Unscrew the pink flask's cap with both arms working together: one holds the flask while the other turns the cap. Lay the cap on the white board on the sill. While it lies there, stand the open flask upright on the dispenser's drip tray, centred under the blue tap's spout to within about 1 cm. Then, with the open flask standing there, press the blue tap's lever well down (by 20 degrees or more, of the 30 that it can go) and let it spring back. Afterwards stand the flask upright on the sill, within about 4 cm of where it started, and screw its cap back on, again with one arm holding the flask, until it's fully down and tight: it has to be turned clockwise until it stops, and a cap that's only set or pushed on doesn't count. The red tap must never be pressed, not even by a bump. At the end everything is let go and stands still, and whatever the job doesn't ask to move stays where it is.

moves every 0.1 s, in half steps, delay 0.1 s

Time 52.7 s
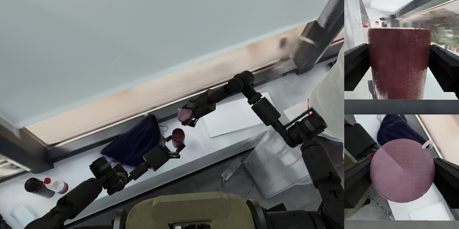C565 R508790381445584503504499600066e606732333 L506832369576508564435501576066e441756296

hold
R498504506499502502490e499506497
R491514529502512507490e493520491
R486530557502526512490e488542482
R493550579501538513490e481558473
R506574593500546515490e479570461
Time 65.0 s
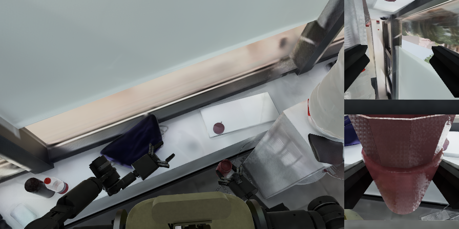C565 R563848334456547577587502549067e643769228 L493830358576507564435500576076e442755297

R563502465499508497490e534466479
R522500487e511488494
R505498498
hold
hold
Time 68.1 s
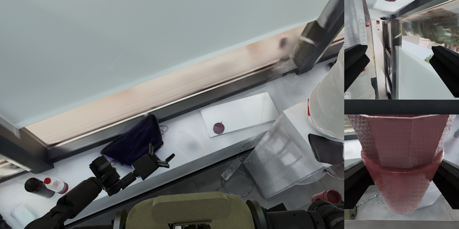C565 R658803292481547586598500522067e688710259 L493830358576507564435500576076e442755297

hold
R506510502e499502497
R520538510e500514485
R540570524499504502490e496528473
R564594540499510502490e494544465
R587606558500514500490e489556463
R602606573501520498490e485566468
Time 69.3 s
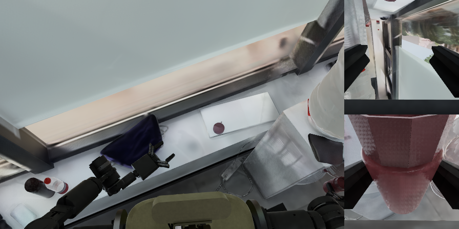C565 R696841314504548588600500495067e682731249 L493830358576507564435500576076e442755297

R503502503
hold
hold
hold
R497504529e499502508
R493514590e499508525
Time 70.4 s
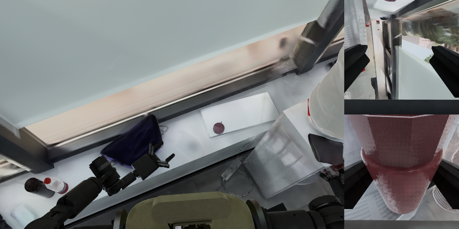C565 R696844338506547588600500493067e682734256 L493830358576507564435500576076e442755297

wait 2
R500502500
R500504500
R500504500
R500506500
R500506500
R500504500
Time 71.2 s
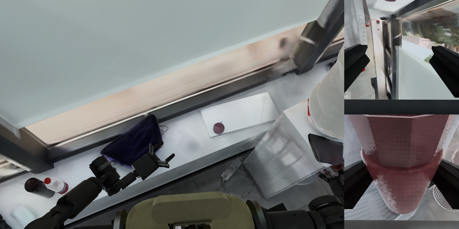C565 R696845337505547588600500494067e681735256 L493830358576507564435500576076e442755297

R500504500
R500504500
R500504500
R500504500
R500504500
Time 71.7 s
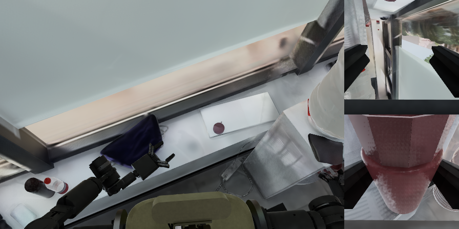C565 R696847337505547588600500494067e681736255 L493830358576507564435500576076e442755297

R500506500
R500506500
R500500500
R500500500
hold
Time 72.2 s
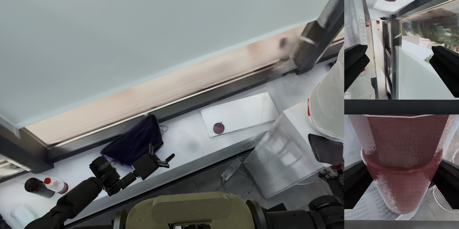C565 R696847338505547588600500494067e680737255 L493830358576507564435500576076e442755297

hold
R500502500500500500514
R500500500500500500512
R500500500500500500510
R500500500500500500505
hold
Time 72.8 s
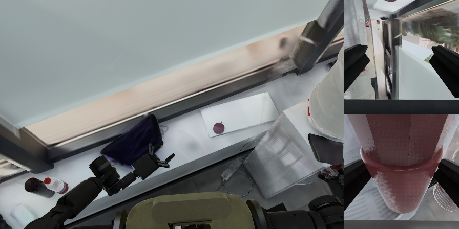C565 R696847338505547588600500494076e680737255 L493830358576507564435500576076e442755297

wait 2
R500494494
R500486485
R500480478
R500478474
R500470468
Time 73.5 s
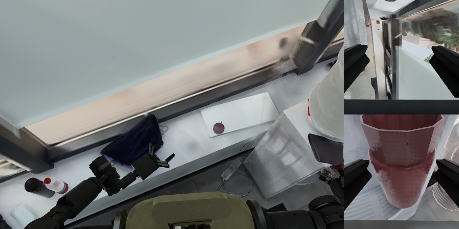C565 R696844335505547588600500494076e682733255 L493830358576507564435500576077e442755297

R498466462
R498460456
R498454450
R499454448
R499454448
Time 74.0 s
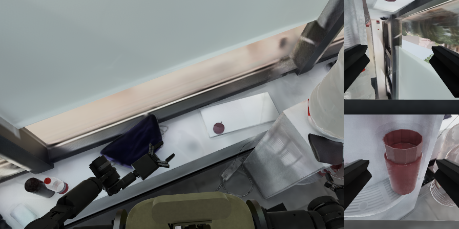C565 R695833323505547588600500494076e685724255 L493830358576507564435500576077e442755297

R499474470
R500494494
hold
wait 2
R511480494e503484508
R536432480e509444532
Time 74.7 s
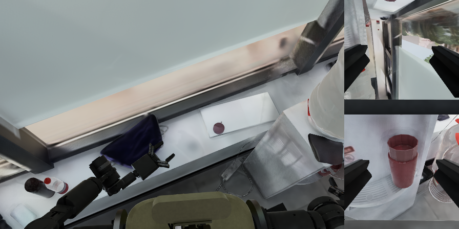C565 R695828318505547588600500494076e686717258 L493830358576507564435500576077e442755297

R553386474496502500500e508410566
R550366488e498400592
R535378503496498499500e488422596
R512426503494496498500e484454573
R504472501e492482531
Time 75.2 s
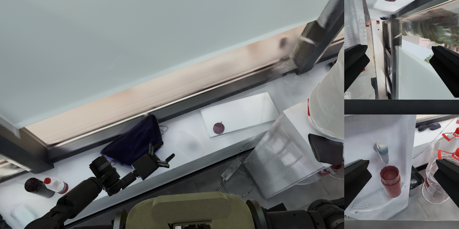C565 R705799315505549587600500494076e686700274 L493830358576507564435500576077e442755297

R501496503
hold
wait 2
R505504519e497496507
R515514564e495488517
R519516598e492482525
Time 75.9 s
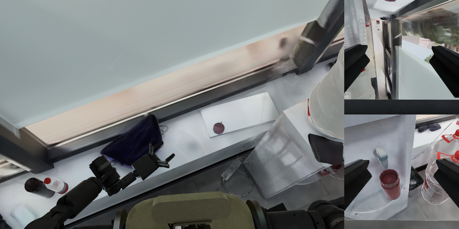C565 R706799319505550586600500494076e685697278 L493830358576507564435500576077e442755297

R514508583e494484521
R505502536e496492509
R502500507
hold
hold
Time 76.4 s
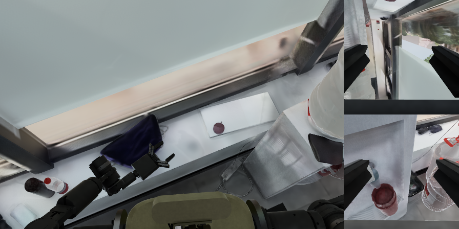C565 R708800332505550587600500494076e684695282 L493830358576507564435500576077e442755297

hold
R500502500
R500504500
R500504500
R500506500
R500506500
R500504500
R500504500
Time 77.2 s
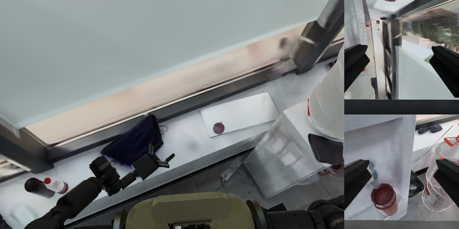C565 R709801332505549587600501494076e685696281 L493830358576507564435500576077e442755297

R500506500
R500506500
R498506499
R499506497
R500506500
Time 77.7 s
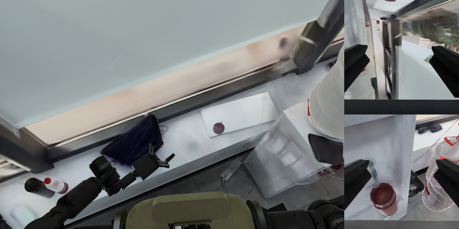C565 R709802332505549587600501493076e685696280 L493830358576507564435500576077e442755297

R500506500
R500504500
R500504500
R500506500
R500506500
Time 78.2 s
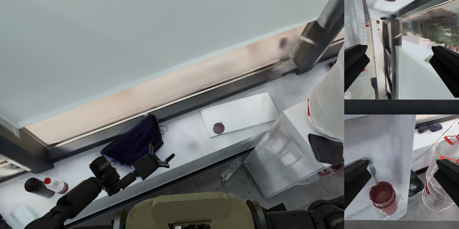C565 R709804332505550587600500493077e685697279 L493830358576507564435500576077e442755297

R498504499
R500500500
R500500500
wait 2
R500480500
R500460500
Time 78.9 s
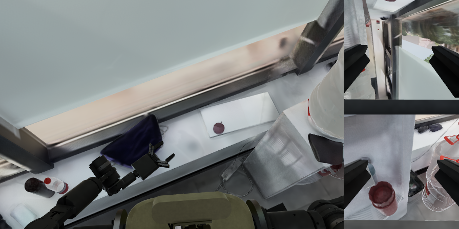C565 R709803331505549587600500494078e685697279 L493830358576507564435500576077e442755297

R511450478
R520444454
R514468471
R502494494
hold
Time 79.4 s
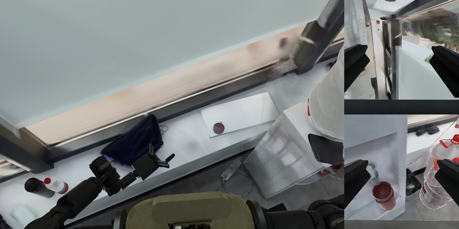C565 R711793326505550587600500494078e684694282 L493830358576507564435500576077e442755297

hold
R496518494e506510485
R481562477501500503500e517536451
R458606464e526566413
R441628464503502503500e521586392
R433628474506502502500e507598391
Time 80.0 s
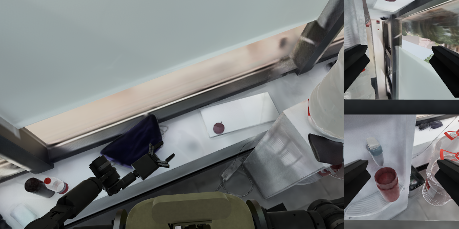C565 R705809320505549587600501494078e687702271 L493830358576507564435500576077e442755297

R436606488504500500500e495590410
R460564497e492556443
R485524494e496522477
R497506497
hold
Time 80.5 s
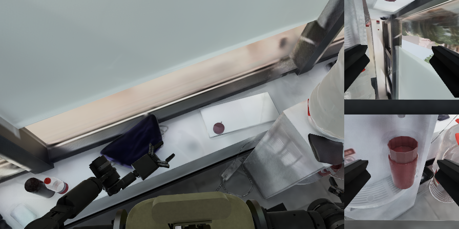C565 R694828318505547588600501494078e687719254 L493830358576507564435500576077e442755297

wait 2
R502506507e498510495
R503528525503500499500e492528488
R505552547e484554485
R503566570e480566492
R502568576e475570503
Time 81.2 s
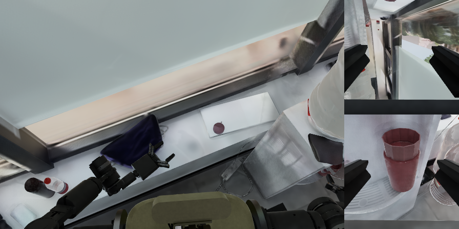C565 R696836325505547588600500494078e685725252 L493830358576507564435500576077e442755297

R503558570e476562512
R498538549e483540510
R498514521e494514504
R499504504
hold
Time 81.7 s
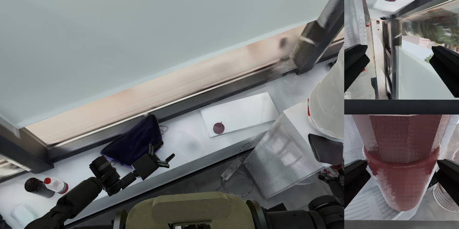C565 R696846337505546588600500494078e680737254 L493830358576507564435500576077e442755297

hold
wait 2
R500500500498500499476
R500500500498500499476
R500500500500500500484
R500500500500500500488
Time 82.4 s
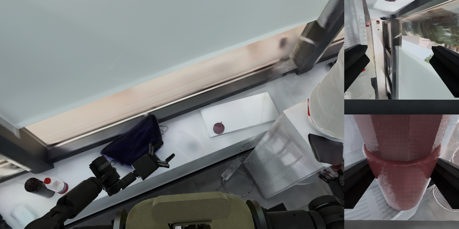C565 R696847337505547588600500494067e680737254 L493830358576507564435500576077e442755297

R500498500500500500488
R500500500500500500488
R500490500
R500480500
R502486501
R502496501
hold
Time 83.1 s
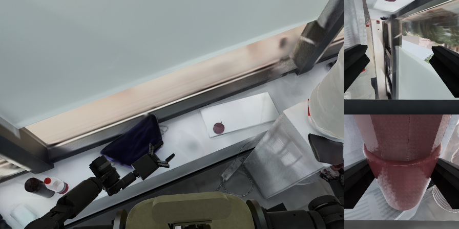C565 R696844337505547588600500494067e681734254 L493830358576507564435500576077e442755297

hold
R503500471e501498492
R506494410e502492473
R509488368e503488460
R508486392e502488468
R504494452e501492487
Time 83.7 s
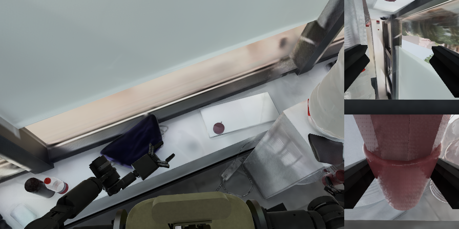C565 R697842318505547588600500494067e682733249 L493830358576507564435500576077e442755297

R501500492
hold
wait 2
R481502488498496499490e501498498
R427502462498486499490e500496494
R372498432497476501490e501496487
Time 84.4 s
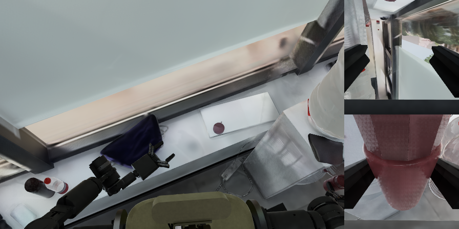C565 R694842313503547588600499497067e682732247 L493830358576507564435500576077e442755297

R345486413497472501490e500492485
R348470410499474502490e500492483
R379462424503480503490e500494485
R427472452501490503490e499498491
R472490483e499498497
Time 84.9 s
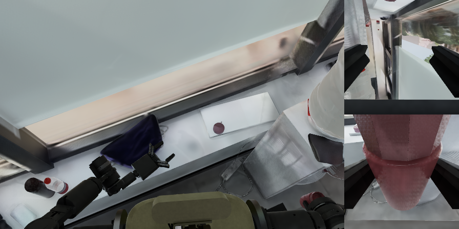C565 R658836293483547587598500519067e682730244 L493830358576507564435500576077e442755297

R496498499
hold
hold
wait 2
R492508503e497508497
R467530513499500497490e490522492
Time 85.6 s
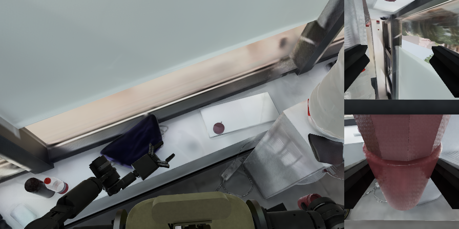C565 R656835291483547586598500519067e681731243 L493830358576507564435500576077e442755297

R433554529498500495490e482538486
R395568547495498496490e474552485
R361568563494496500490e466562489
R329556579495490502490e458570492
R308536590499484504490e451574498
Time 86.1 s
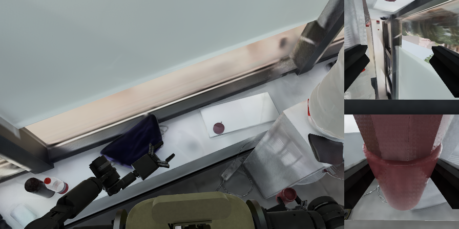C565 R629851303482552583597497523067e675743241 L493830358576507564435500576077e442755297

R300510593500480504490e448572505
R308484590503478508490e451564511
R332468578505478509490e454552512
R370466558507480505490e463540511
R422474534505488504490e477524508
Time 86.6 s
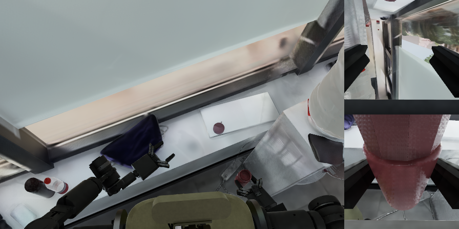C565 R581850325463549579591499542067e663759242 L493830358576507564435500576077e442755297

R471488512e492508503
R495498502
hold
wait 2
R491504507e492508503
R463512522503496503490e474524511
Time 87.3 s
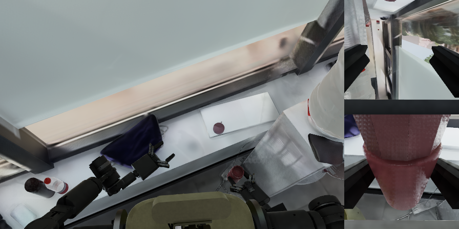C565 R574848328460547578589500546067e659762244 L493830358576507564435500576077e442755297

R427522542506490507490e451544526
R394532557507486505490e429556543
R369538571505484504490e410562559
R351536579503480503490e397558575
R344534580500478500490e389546585
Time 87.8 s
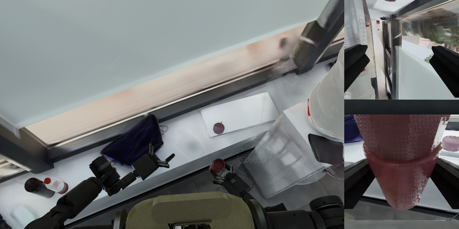C565 R548856342449543575583502556067e642774254 L493830358576507564435500576077e442755297

R346526579499480497490e386532588
R361518570500482496490e391516586
R382508559500484494490e405504577
R410504542498488493490e428496557
R447500524500494496490e456496534
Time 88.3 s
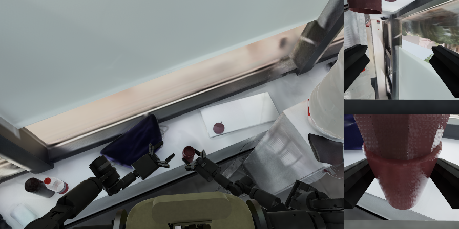C565 R513863359439546565573501568067e616780275 L493830358576507564435500576077e442755297

R479498509e484498513
R497498503
hold
hold
hold
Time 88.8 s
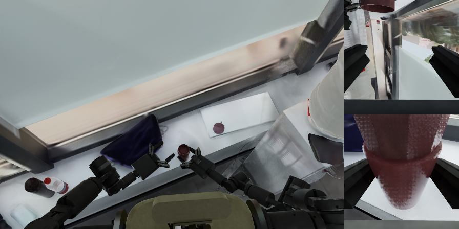C565 R508863361439547563572500570067e611780279 L493830358576507564435500576077e442755297

hold
R500502500
R500504500
R500504500
R498504499
R498504499
R500506500
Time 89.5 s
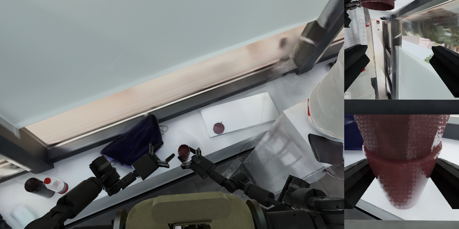C565 R509864361439547564572499570067e611780279 L493830358576507564435500576077e442755297

R500504500
R500504500
R500504500
R500504500
R498504499
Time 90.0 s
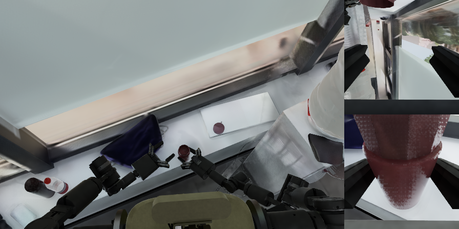C565 R509866361439547564572499570067e610779280 L493830358576507564435500576077e442755297

R497504501
R499504502
R500504500
R500506500
R500504500
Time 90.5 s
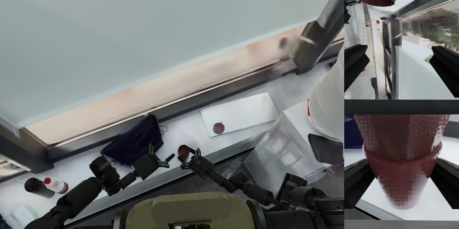C565 R508866362439547564572500570067e609779281 L493830358576507564435500576077e442755297

R500504500
R500506500
R500500500
R500500500
hold
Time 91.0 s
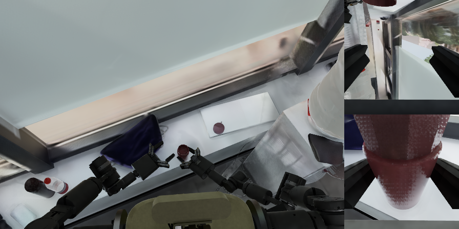C565 R508866362438546564572500570067e608779282 L493830358576507564435500576077e442755297

hold
R500500500500500500514
R500500500500500500512
R500500500500500500510
R500500500500500500505
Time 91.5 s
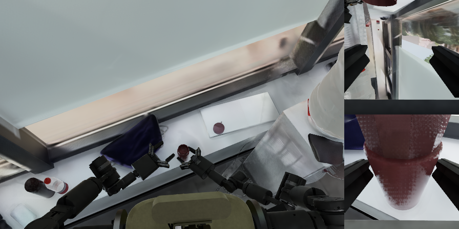C565 R508866362438546564572500570075e609779282 L493830358576507564435500576077e442755297

hold
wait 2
R504494495
R511488489
R517484483
R520478482
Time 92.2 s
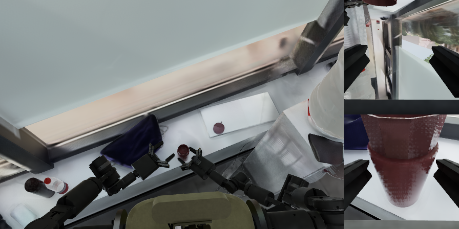C565 R509864361438546564572499570076e612780279 L493830358576507564435500576077e442755297

R524472477
R528468472
R536462463
R540454458
R543452457
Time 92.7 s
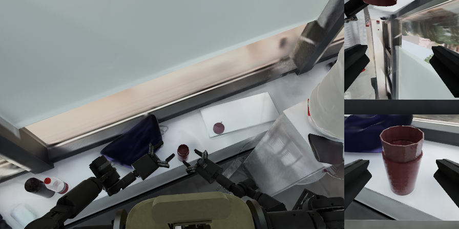C565 R516854353438546564572499570076e622781264 L493830358576507564435500576077e442755297

R543452457
R544450455
R543450457
R524476473
R507496492
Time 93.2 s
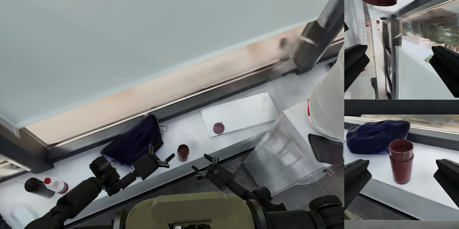C565 R527841343439546564572500569076e632778245 L493830358576507564435500576077e442755297

hold
hold
L503512499497498501500e498502499
L510542497493492508500e499502497
L519576495486486514500e501504498
L528598489478484517500e499506497
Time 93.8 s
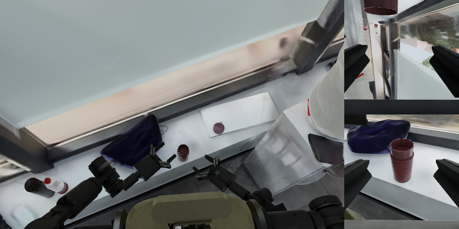C565 R528841342439547564572500569076e632778243 L495836358573513567432500574077e442755297

L533606483474486522500e501504498
L532600478476488523500e498504499
L530586479479492520500e496508499
L522566483483496515500e496506499
L513538490490496509500e498502499
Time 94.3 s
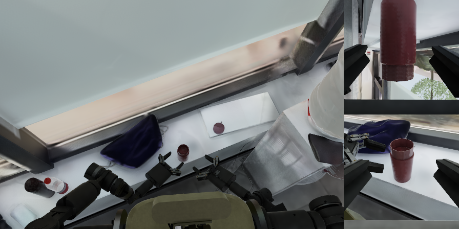C565 R528841342439547564572500569076e632778243 L503861353561540569425500566077e442757296

L506512496e499500502
hold
hold
hold
hold
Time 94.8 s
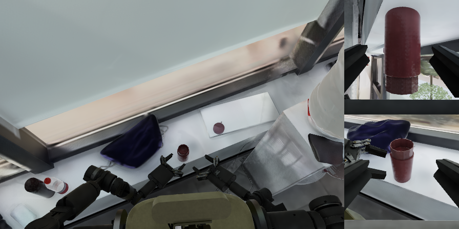C565 R528841342439547564572500569076e632778243 L505864353558543569424500565077e441758296

L505506509
L511510515
L509508510
L507508509
L510508513
L509508510
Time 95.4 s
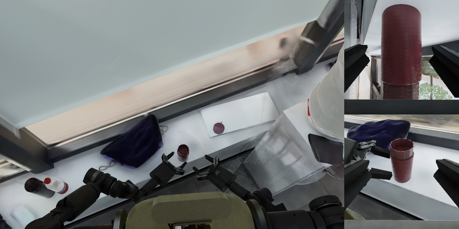C565 R528841342439547564572500569076e632778243 L507866356558543569424500565077e441760294

L507508509e486510497
L509508510e487512495
L509506510
L505504509
L506506507
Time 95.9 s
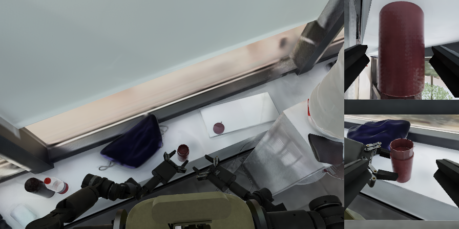C565 R528841342439547564572500569076e632778243 L509868359558543569424500565077e439763291

L506506507
L505506504
L504504506
L504504506
L503504503
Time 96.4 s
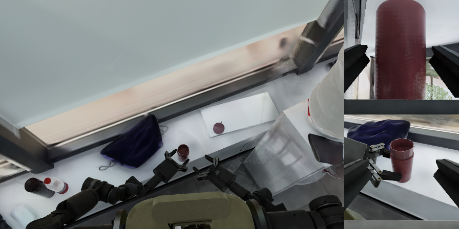C565 R528841342439547564572500569076e632778243 L511869361558543569424500565077e438765288

L502504501
L501502503
L503502503
L503502503
L502504501
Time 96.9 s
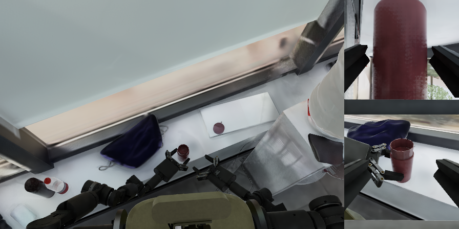C565 R528841342439547564572500569076e632778243 L511870362558543569424500565077e437767286

L503504503
L503504503
Le499502497
L502502501e500502500
L503502503
